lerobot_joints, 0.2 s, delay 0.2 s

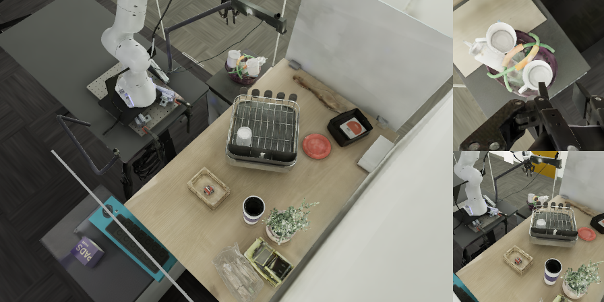R joints 88 26 1 -102 -22 113 -43, 92 588 370, 35 -23 -91, -60 -80 -3, 34. Camera 999 -508 1687, -29 34 -90, 76 65 1
{"j1.pos": 88.3, "j2.pos": 26.4, "j3.pos": 0.7, "j4.pos": -102.1, "j5.pos": -22.4, "j6.pos": 113.5, "j7.pos": -43.1, "grip.pos": 38}

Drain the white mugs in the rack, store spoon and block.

{"j1.pos": 91.0, "j2.pos": 43.0, "j3.pos": 1.0, "j4.pos": -98.1, "j5.pos": -32.3, "j6.pos": 115.9, "j7.pos": -48.4, "grip.pos": 38}
